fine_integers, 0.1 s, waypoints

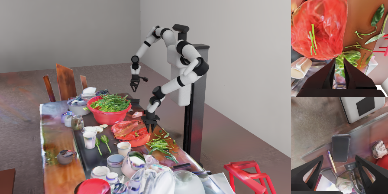R 198 -414 119, 0 -1 -100, 42 91 -1, 89. L 316 275 79, 1 1 -100, -100 5 -1, 22. Camera 845 1713 860, -31 -89 -34, -94 33 0
19849,-41399,11892,6796,30631,-104,8859,31578,27530,7931,-21611,22644,53,2211

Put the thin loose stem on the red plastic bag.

19927,-41467,11887,6961,30587,18,8963,27595,30250,7966,-22353,22087,137,2195
